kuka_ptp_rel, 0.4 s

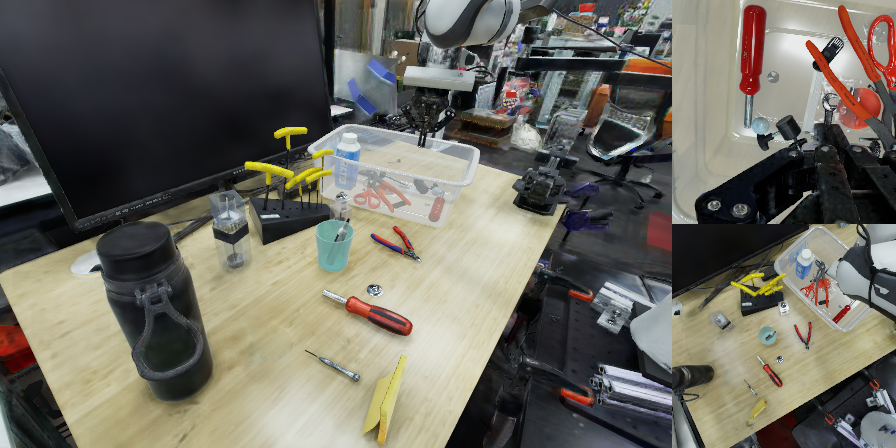R joints -5 12 -16 -121 4 134 50, 541 -208 172, 1 -3 -100, 96 27 0, 5. Camera 293 569 434, 44 -71 -55, -83 -55 5

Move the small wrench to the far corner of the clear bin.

PTP_REL {A1 1.64, A2 0.07, A3 -1.43, A4 -6.36, A5 -1.61, A6 7.16, A7 6.65}
GRIP(0.1)
